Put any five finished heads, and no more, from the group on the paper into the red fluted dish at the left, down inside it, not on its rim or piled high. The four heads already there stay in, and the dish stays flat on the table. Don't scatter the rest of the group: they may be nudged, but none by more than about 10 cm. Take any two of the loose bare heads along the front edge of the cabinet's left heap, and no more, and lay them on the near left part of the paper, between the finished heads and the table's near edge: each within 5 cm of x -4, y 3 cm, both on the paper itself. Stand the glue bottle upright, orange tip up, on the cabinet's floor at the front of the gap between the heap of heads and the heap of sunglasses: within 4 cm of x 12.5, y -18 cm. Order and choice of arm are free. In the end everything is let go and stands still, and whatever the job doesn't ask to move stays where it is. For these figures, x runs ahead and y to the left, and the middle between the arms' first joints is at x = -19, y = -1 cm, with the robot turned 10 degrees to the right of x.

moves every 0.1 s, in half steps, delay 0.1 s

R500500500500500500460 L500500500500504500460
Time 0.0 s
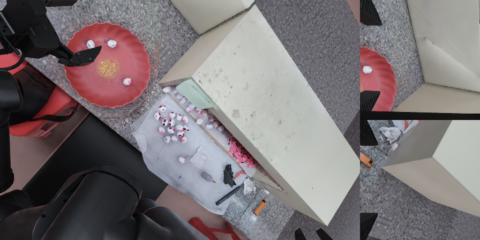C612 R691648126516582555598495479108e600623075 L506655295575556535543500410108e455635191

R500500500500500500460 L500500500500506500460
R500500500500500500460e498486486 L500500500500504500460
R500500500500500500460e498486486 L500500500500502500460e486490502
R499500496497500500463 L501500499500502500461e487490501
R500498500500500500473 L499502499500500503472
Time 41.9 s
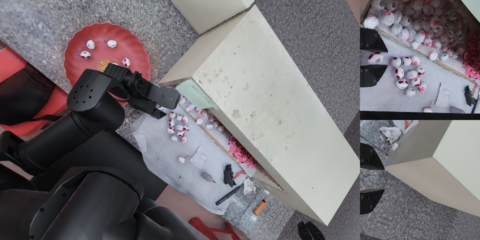C612 R691648126516582555598495479035e600621073 L560684240561574473459500409023e455638205

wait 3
L490494509500504500490e494496508
L459480532503514497490e480488529
L421458565509526495490e463474552
L396434591514532495490e455462570
L391416600520532495490e456456574
L406412590523526496490e464458562
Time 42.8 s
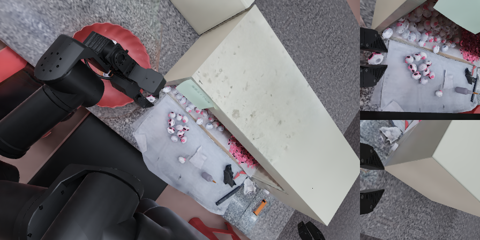C612 R691648126516582555598495479035e600621073 L542670253557573463438508422023e449633214

L437436562517516495490e478472538
L473474530509506498490e491488516
L492496510
hold
hold
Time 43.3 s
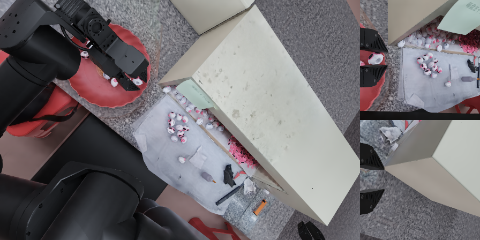C612 R691648126516582555598495479035e600621073 L534662260556575465433515427023e444627221

hold
L488516514498496504490e497496503
L458558543496484514490e488486505
L420602572497472524490e480476505
L388626579497468532490e476472506
L380616567497470532490e478472506
L411578542497480521490e484480503
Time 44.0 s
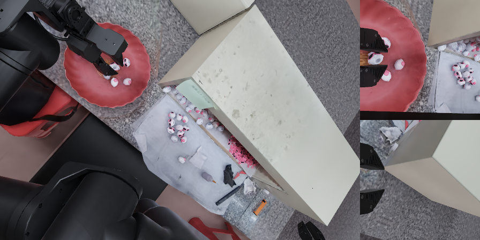C612 R691648126516582555598495479035e600621073 L514685276546585474448502415023e441623222

L458534516498492510490e493492501
L490508504
hold
hold
hold
L500500500500500500514
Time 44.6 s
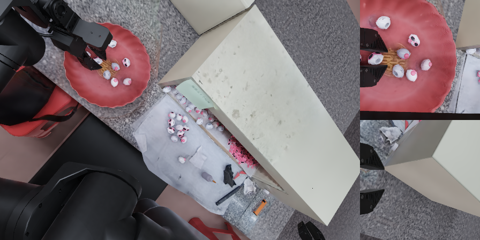C612 R691648126516582555598495479035e600621073 L509689278543587475451499413023e440622223

L500500500500500500512
L500500500500500500510
hold
hold
hold
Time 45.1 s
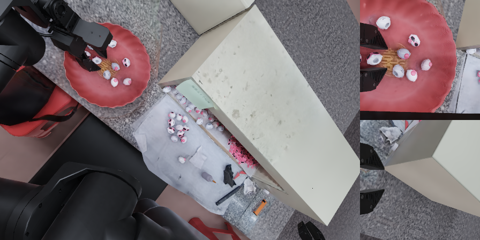C612 R691648126516582555598495479035e600621073 L509689278543587475451499413034e440621223

hold
L497488500
L494476503
L491470505
L491472505e481472506
L491472505e478468509
L488472505
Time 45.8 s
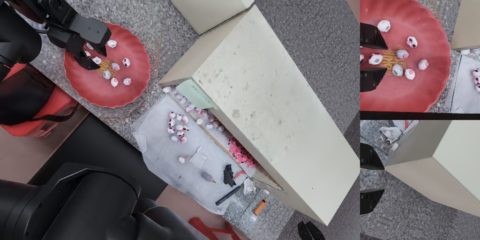C612 R691648126516582555598495479035e600621073 L508682279543587475451499413034e438618224

L490472504
L491470505
L494480505e484472506
L497492503e485474508
L494500500
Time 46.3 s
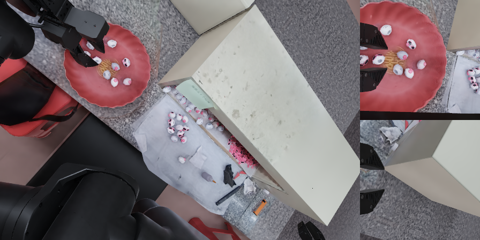C612 R691648126516582555598495479035e600621073 L506677280543587475451500413034e435614225

hold
hold
hold
R478512509500496500500e483504499
R423544534500488503500e438508494
R353572564503480506500e386508490
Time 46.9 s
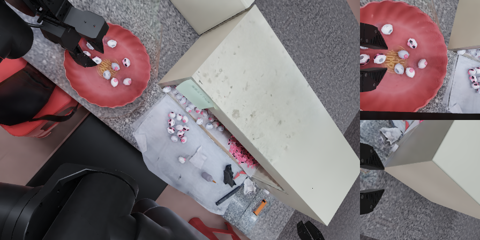C612 R686651129515582555598494482035e593621073 L506677280543587475451499413034e435613225

R303570586508474509500e348496489
R290542592514476509500e339480494
R319510582515484505500e357468502
R381494556511492503500e402472505
R448496523504496502500e459486502
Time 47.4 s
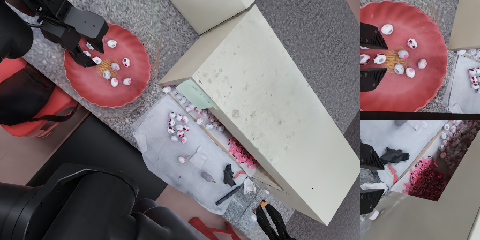C612 R644659149502576564600500498035e565619072 L506677280543587475451499413034e435613225

R487500504
hold
hold
hold
R500502506501502501500e500502503
R500506521504502502500e501506504
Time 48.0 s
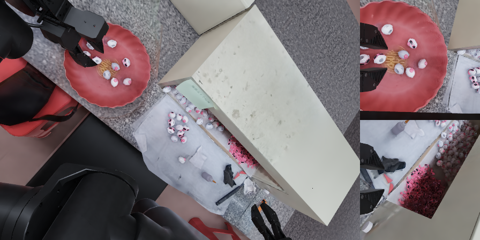C612 R642659149501576565600500498035e561618072 L506677280543587475451499413034e435613225

R500512545507502499500e507512507
R499516568511504498500e509516510
R492520587516504499500e512522513
R486520604517504501500e518526517
R478522616515504502500e520530520
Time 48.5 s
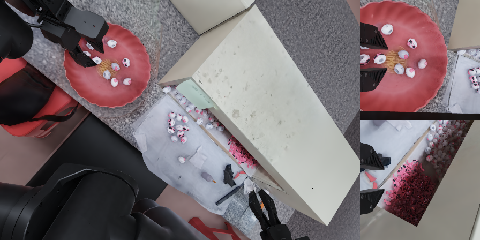C612 R642664166506570572600499492035e563622075 L506677280543587475451499413034e435613225

R466520624515504502500e520530522
R453516631517504501500e519528524
R441514628515504502500e517528525
R428512624512504505500e520528525
R417506617511504503500e520526525
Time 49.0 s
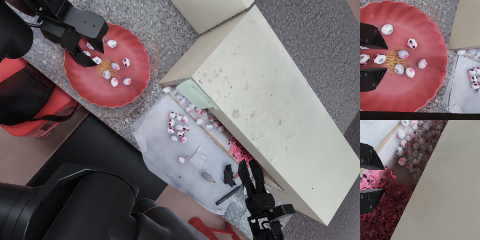C612 R633669196512561578599501485035e567628080 L506677280543587475451499413034e435613225

R408500607508502503500e517524525
R401498594505500503500e517522525
R401492581e517520522
R400490565503498500500e515516519
R405488553e512514516
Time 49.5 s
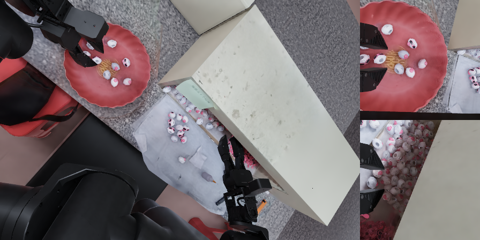C612 R611670217514558580598502481035e571633086 L506677280543587475451499413034e435613225

R411490539501496499500e512510513
R426488529e509508510
R438490518500498497500e508506509
R454492512e508506506
R470496508e507504505
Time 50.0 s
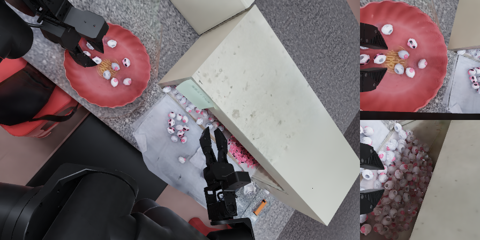C612 R594668223515557581598500482035e573635089 L506677280543587475451499413034e435613225

R487498504e503502503
hold
hold
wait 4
R501510504e503502503
R503536516e504506510
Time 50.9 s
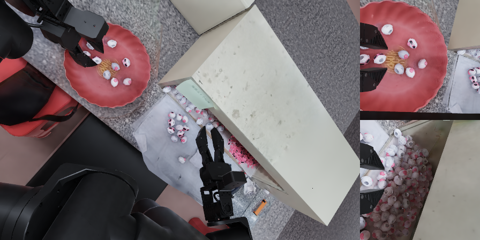C612 R593668224514557581598500482035e573636089 L506677280543587475451499413034e435613225

R504568526e503510516
R508586527e503512519
R507582523e502512520
R508558515e502508514
R505526506e501504507
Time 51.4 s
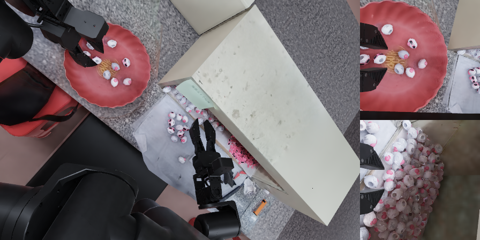C612 R594685229514558581598500483035e574638092 L506677280543587475451499413034e435613225

R503504503
hold
hold
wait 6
R503500500500500500481
R503500500500500500481
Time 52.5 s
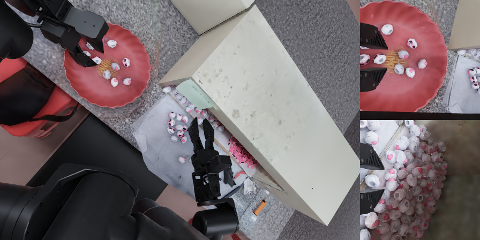C612 R594685229514557581598500482031e574638093 L506677280543587475451499413034e435613225

R500500500500500500485
R499500499500500500494
R499500499500500500494
R500502500500500500494
R499502499500500500504
hold
R497490494
